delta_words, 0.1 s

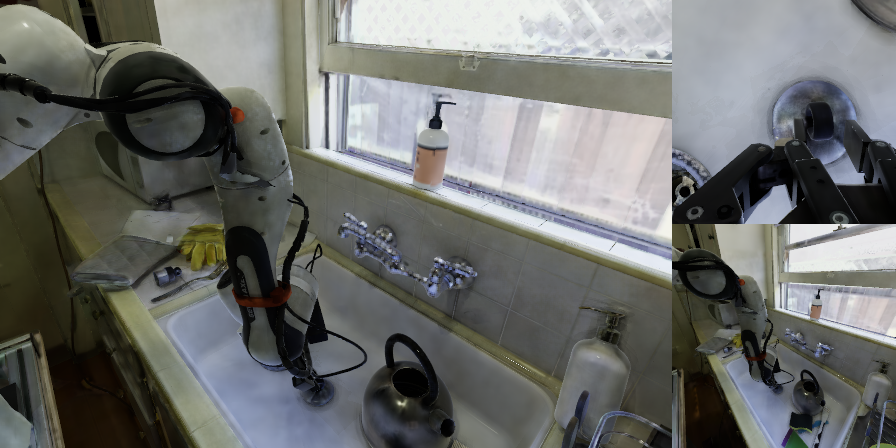R -40 702 576, 42 91 8, 21 0 -98, 34. Camera 575, 1 46 89, 100 -2 0

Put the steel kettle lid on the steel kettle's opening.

R right 5 down 11 away 2 tipright 1 close 1
